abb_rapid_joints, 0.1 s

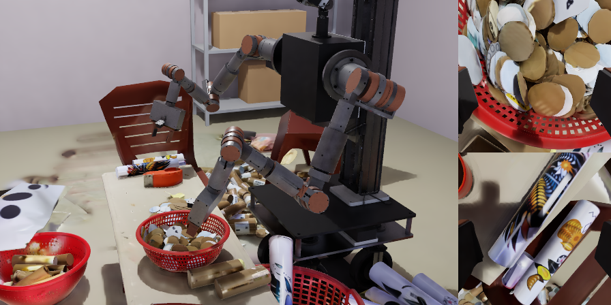R joints -79 52 103 -119 41 115 -21, 463 -453 162, 30 -1 -95, 63 -75 20, 72. L joints -114 -80 90 -104 -31 106 17, 548 375 158, 23 -37 -90, -67 -73 12, 72. Camera 944 1739 902, -32 -88 -34, -94 34 0
T_ROB_R: MoveAbsJ [-79.0,51.7,102.6,-119.3,40.6,114.6,-20.5], vmax, fine, tool0;
T_ROB_R: g_MoveTo 72.0;
T_ROB_L: MoveAbsJ [-113.8,-80.1,89.8,-103.5,-30.8,106.0,17.3], vmax, fine, tool0;
T_ROB_L: g_MoveTo 72.0;

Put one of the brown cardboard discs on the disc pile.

T_ROB_L: MoveAbsJ [-114.1,-73.8,93.0,-100.1,-42.3,103.2,27.7], vmax, fine, tool0;
